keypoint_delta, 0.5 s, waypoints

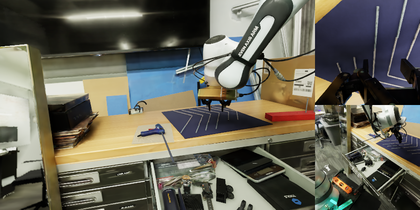R 272 211 726, 19 87 45, -91 -2 42, 51. Camera 298, -2 23 97, 100 7 0

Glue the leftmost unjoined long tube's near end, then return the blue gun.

R433497527499496509499529434
